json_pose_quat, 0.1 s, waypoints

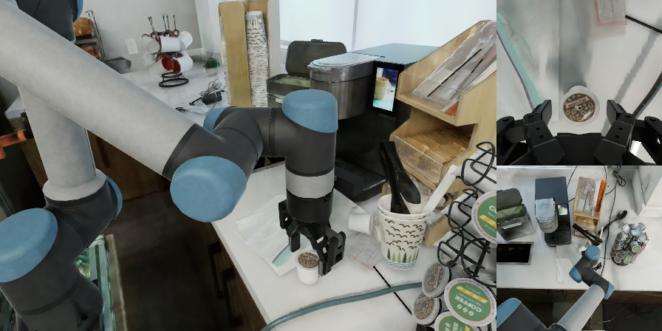R 457 -200 54, 0 -1 -100, 17 -99 1, 67. Camera 208 -551 488, 34 81 -48, 90 -42 -8
{"arm": {"position": [0.457, -0.200, 0.054], "rotation": [0.003, 0.996, 0.085, 0.000], "gripper": 0.067}}

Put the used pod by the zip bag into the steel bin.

{"arm": {"position": [0.457, -0.200, 0.051], "rotation": [0.002, 0.996, 0.087, -0.001], "gripper": 0.023}}
